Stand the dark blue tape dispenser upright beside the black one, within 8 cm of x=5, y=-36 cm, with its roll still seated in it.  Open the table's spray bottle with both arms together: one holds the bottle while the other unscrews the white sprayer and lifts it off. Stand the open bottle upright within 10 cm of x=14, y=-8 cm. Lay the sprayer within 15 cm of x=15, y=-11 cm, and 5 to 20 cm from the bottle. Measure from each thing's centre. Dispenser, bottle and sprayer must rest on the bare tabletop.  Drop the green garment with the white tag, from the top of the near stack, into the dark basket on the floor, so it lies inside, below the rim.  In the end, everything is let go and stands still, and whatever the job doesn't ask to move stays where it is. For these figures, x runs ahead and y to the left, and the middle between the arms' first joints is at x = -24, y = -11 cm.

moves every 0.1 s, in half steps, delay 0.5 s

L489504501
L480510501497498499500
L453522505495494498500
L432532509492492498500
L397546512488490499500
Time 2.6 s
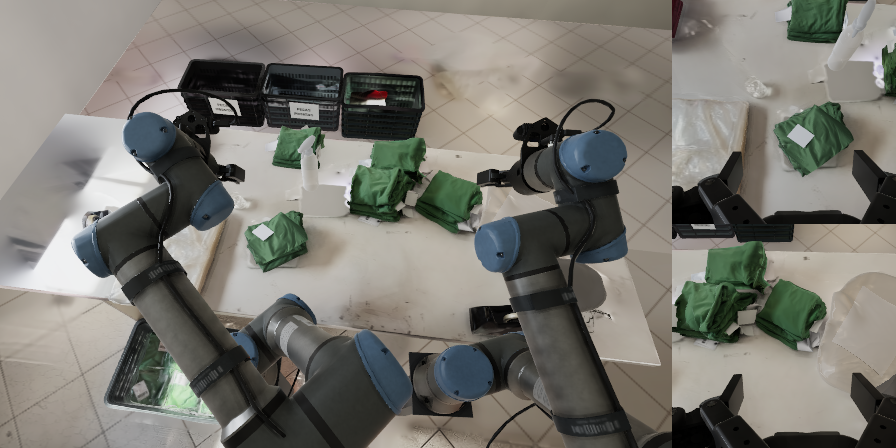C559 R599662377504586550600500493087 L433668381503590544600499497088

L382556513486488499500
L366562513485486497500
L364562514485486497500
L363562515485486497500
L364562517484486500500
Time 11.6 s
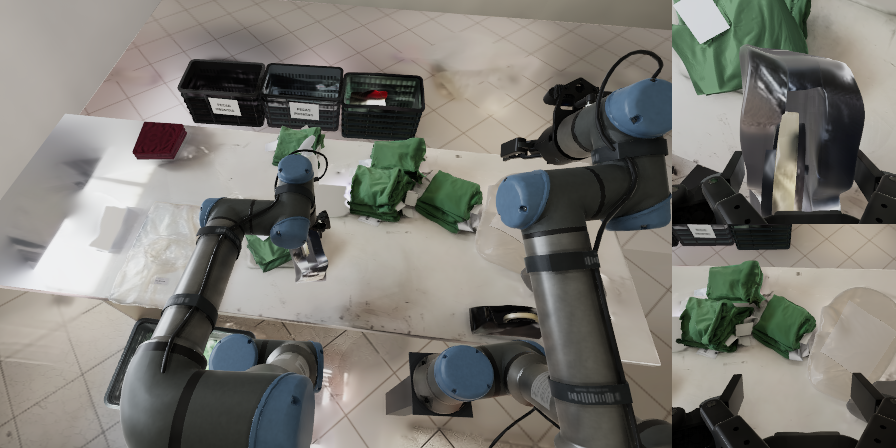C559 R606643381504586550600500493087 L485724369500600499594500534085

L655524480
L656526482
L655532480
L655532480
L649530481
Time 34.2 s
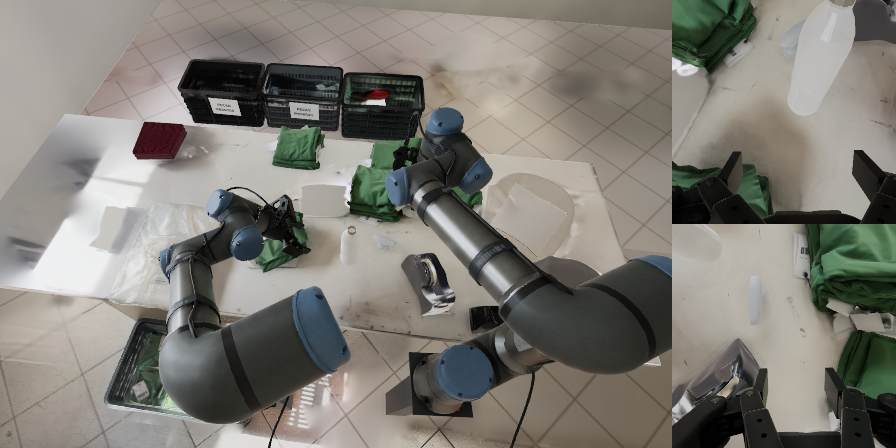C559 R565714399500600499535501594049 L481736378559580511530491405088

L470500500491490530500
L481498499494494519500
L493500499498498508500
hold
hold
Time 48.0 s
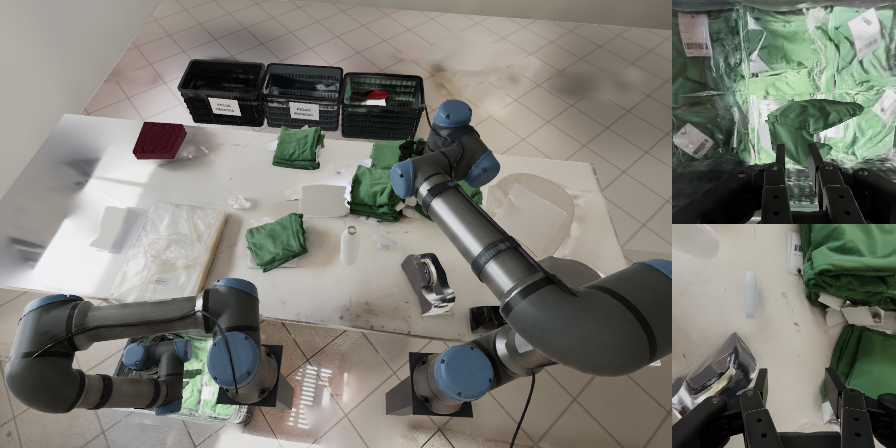C559 R567711401500600500535500594049 L347871301500600500599500489026

L496426500500500500508
L496448500
L498476501
L498488501
hold
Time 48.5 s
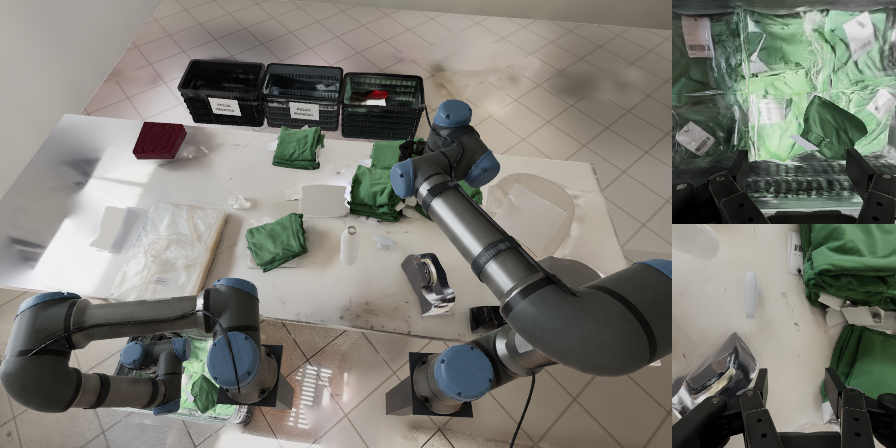C559 R567711401500600500535500594049 L347865301500600500599500489083

hold
hold
hold
hold
hold
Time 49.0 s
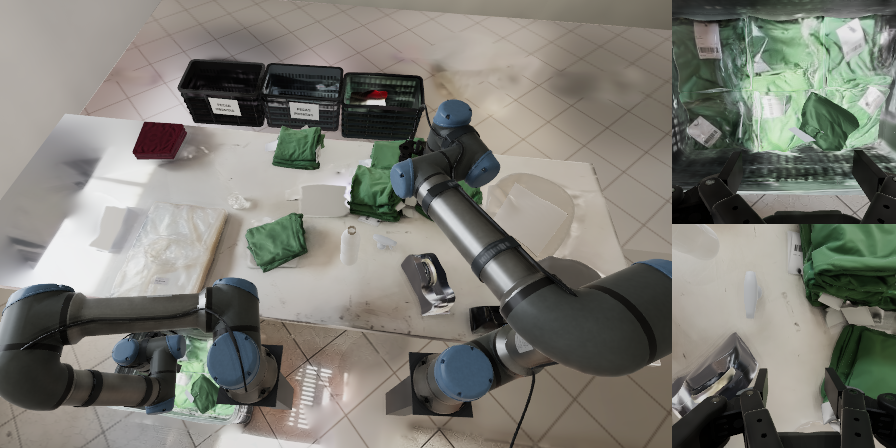C559 R567711401500600500535500594049 L347856301500600500599500489088

hold
hold
hold
hold
hold
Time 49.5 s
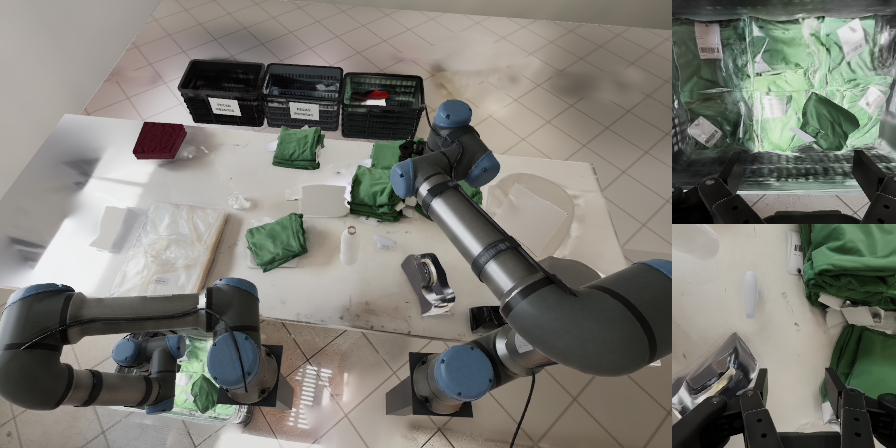C559 R567711401500600500535500594049 L347856301500600500599500489088

hold
hold
hold
hold
hold
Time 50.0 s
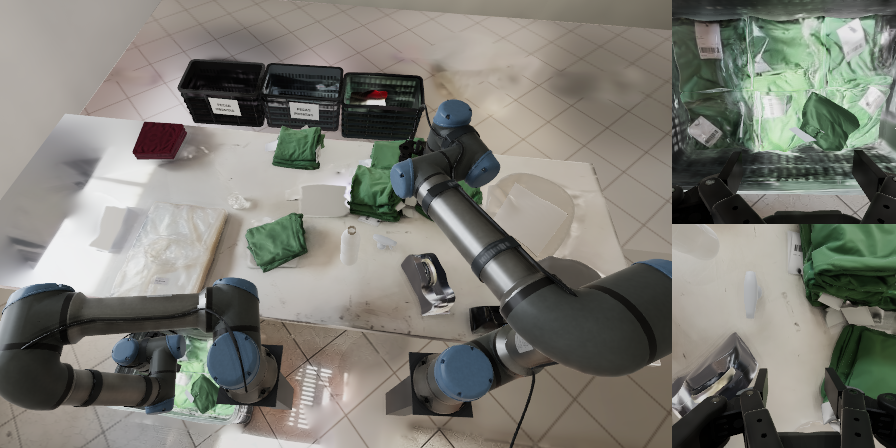C559 R567711401500600500535500594049 L347856301500600500599500489088

done
